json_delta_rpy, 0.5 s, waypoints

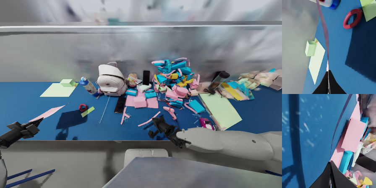R 354 -33 65, 65 46 -60, 45 41 80, 1. L 319 675 168, 88 -6 -47, -46 -28 -84, 1. Base. Head 0 54. Camera 159 58 648, 59 0 -81, 0 -100 0

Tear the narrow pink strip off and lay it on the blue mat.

{"right": {"position": {"x": -8.2, "y": -11.1, "z": -49.3}, "rotation": {"roll": -3.3, "pitch": -2.1, "yaw": -1.9}, "grip": 0.00}, "left": {"position": {"x": -19.5, "y": 46.2, "z": -18.1}, "rotation": {"roll": 10.2, "pitch": -2.8, "yaw": 8.0}, "grip": 0.00}, "head": {"pan": 0.0, "tilt": -0.1}}
